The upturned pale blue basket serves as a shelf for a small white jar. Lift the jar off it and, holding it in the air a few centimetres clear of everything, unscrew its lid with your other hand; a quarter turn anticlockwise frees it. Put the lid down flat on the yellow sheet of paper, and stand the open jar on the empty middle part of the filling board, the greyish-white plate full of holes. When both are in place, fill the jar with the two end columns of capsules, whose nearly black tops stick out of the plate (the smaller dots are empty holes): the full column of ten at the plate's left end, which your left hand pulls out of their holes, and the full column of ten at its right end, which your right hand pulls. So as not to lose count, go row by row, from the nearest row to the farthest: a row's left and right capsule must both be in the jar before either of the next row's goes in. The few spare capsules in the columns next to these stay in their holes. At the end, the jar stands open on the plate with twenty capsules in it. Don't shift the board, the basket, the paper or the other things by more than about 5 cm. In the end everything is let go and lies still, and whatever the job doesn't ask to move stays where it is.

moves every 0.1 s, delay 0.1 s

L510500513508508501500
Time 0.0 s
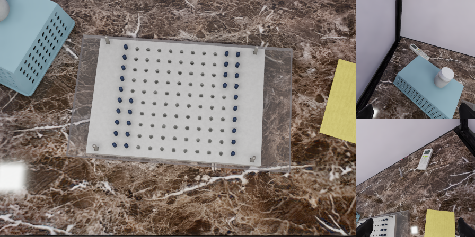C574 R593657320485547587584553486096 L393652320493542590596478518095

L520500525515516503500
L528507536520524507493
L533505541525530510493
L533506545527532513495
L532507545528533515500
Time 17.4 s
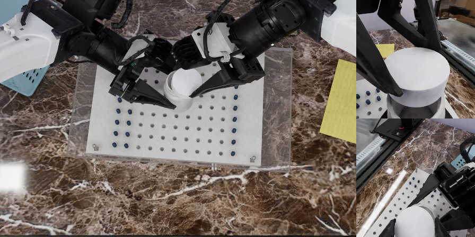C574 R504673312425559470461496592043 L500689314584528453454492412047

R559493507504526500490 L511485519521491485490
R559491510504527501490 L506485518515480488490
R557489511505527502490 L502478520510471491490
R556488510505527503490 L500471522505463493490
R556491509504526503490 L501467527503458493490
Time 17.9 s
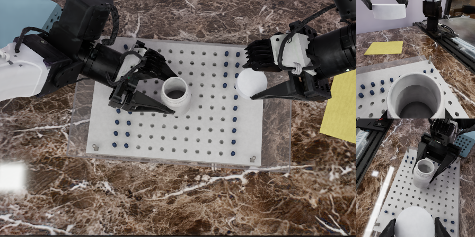C574 R528672314420560498493494600043 L498694314592526471470498405047

R556494510505526503490 L502468531503456493490
R555496512506525503490 L501472532502454493490
R555505514508525503490 L499473534503453492490
R555513515509525504490 L496473535504452492490
R556527516510525504490 L494472535505451491490
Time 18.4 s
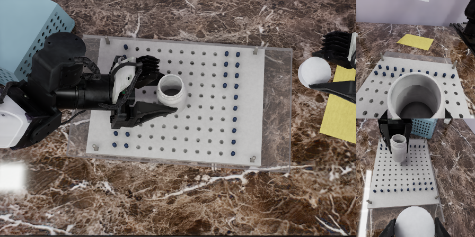C574 R549672317422557526523488597043 L497695316596528507510494401047

R557536518511525503490 L491470536506451491490
R553540520512523502490 L489470534507451490490
R550541521513521501490 L487469532507451490490
R537540517510515501490 L488470528507452490490
R526541512506511501490 L488471524507453490490
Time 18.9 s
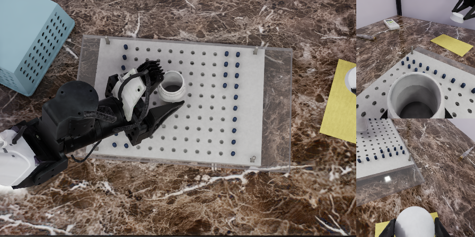C574 R572691320434554552553484583043 L497696319583530548551495414047

R512538505499505502490 L490473518506458490490
R503534499496502502490 L493476514506463490490
R499523498496500502490 L494478515506467491490
R498517497496500502490 L494479515505470491490
R498510497497500502490 L493483515505473492490
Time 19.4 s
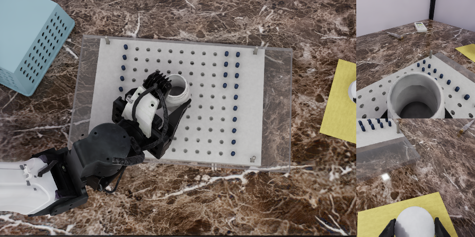C574 R576707321438557553559490580043 L498695318561526575578497438047

R498507497498500502490 L493487513504474494490
R498504497 L495496509503479496490
R498503497 L496502506502483498490
R498502496 L496502505502487498490
R498501496 L496500506502489498490
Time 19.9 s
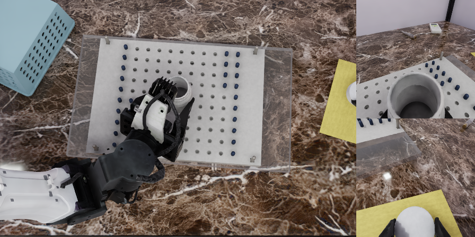C574 R576708321438558553559491580043 L498699318549527583587498450047

R498502496 L497493507503491497490
R498502496 L498488508504492496490
R498501497 L498485508504492495490
R498500498 L499484508504492495490
R499498500 L499484508504492495490
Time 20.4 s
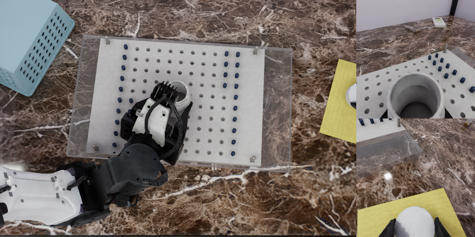C574 R576709320437558552560492580043 L498701318547528584587499451047

R499498500 L499484508504493495490
R499498500 L498486507504493496490
L497490505503495497490
L498493503502496498490
L499495501
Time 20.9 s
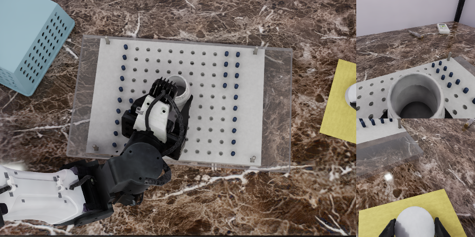C574 R576709320437557552559493580043 L498698320543524587590498456047

L500498501
hold
hold
hold
hold
